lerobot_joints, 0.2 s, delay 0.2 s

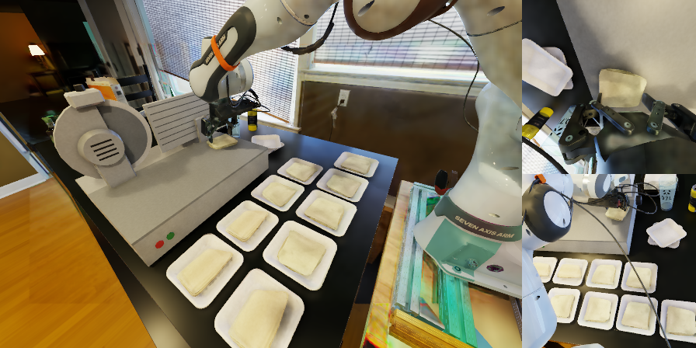R joints 27 45 -30 -87 25 137 1, 761 31 137, 21 -5 -98, 18 98 -1, 88. Camera 198 494 473, 50 -63 -59, -80 -60 -4
{"j1.pos": 27.2, "j2.pos": 44.7, "j3.pos": -30.2, "j4.pos": -86.8, "j5.pos": 24.6, "j6.pos": 136.9, "j7.pos": 0.6, "grip.pos": 100}

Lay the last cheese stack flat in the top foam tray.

{"j1.pos": 27.0, "j2.pos": 45.9, "j3.pos": -30.2, "j4.pos": -86.4, "j5.pos": 26.0, "j6.pos": 139.0, "j7.pos": 0.9, "grip.pos": 100}
